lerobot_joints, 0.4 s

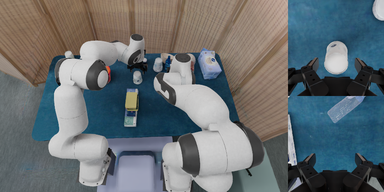R joints 1 -22 10 -154 5 133 -41, 382 -180 211, 0 0 -100, 5 -100 0, 85. L joints 3 31 -22 -107 17 135 -69, 604 53 98, -1 1 -100, -8 -100 -1, 77. Camera -154 -42 1141, 48 3 -88, 8 -100 1
{"right_j1.pos": 1.2, "right_j2.pos": -21.9, "right_j3.pos": 10.0, "right_j4.pos": -154.0, "right_j5.pos": 5.0, "right_j6.pos": 132.6, "right_j7.pos": -41.3, "right_grip.pos": 100, "left_j1.pos": 2.6, "left_j2.pos": 31.4, "left_j3.pos": -22.1, "left_j4.pos": -107.1, "left_j5.pos": 16.6, "left_j6.pos": 134.7, "left_j7.pos": -69.3, "left_grip.pos": 90}

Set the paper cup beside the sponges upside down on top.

{"right_j1.pos": 1.2, "right_j2.pos": -21.9, "right_j3.pos": 10.0, "right_j4.pos": -154.0, "right_j5.pos": 5.0, "right_j6.pos": 132.6, "right_j7.pos": -41.3, "right_grip.pos": 100, "left_j1.pos": 1.2, "left_j2.pos": 35.8, "left_j3.pos": -19.9, "left_j4.pos": -108.4, "left_j5.pos": 18.7, "left_j6.pos": 140.8, "left_j7.pos": -71.0, "left_grip.pos": 90}
